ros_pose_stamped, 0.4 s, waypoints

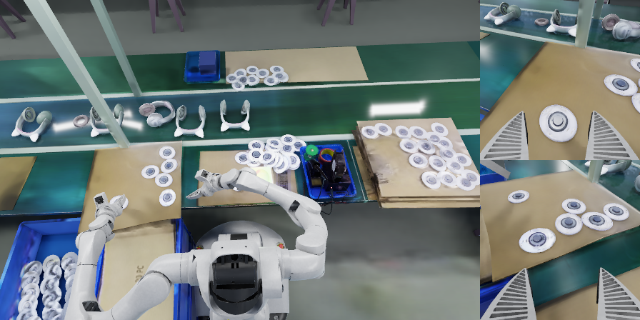R 486 226 79, 25 68 -69, 94 -34 1, 103. L 410 605 117, 67 28 -68, 38 -93 -1, 100. Camera -194 -31 1414, 53 1 -85, -2 -100 -3
right_pose: {position: {x: 0.4858, y: 0.2260, z: 0.0790}, orientation: {x: -0.751, y: -0.530, z: -0.324, w: 0.223}}
right_gripper: {position: 0.1034}
left_pose: {position: {x: 0.4099, y: 0.6055, z: 0.1167}, orientation: {x: -0.901, y: -0.175, z: -0.389, w: 0.081}}
left_gripper: {position: 0.0998}

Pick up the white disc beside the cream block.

right_pose: {position: {x: 0.5189, y: 0.0670, z: 0.0792}, orientation: {x: -0.698, y: -0.609, z: -0.289, w: 0.243}}
right_gripper: {position: 0.0998}
left_pose: {position: {x: 0.4099, y: 0.6056, z: 0.1166}, orientation: {x: -0.901, y: -0.176, z: -0.389, w: 0.080}}
left_gripper: {position: 0.1003}
